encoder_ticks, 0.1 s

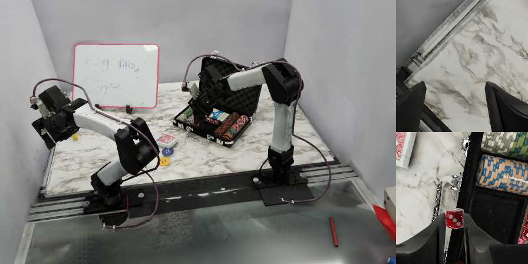R joints 35 95 62 -18 -17 -19, 311 -40 88, 32 59 -74, 86 -50 -3, 17. L joints 46 46 44 -39 1 0, 167 478 169, 52 54 -66, 72 -70 -1, 61. Camera -797 143 928, 77 -13 -63, -17 -99 0
2448,3132,2757,1839,1852,1830,17,2571,2568,2549,1605,2057,2049,61

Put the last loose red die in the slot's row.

2394,3109,2737,1852,1844,1812,10,2571,2568,2549,1605,2057,2049,62
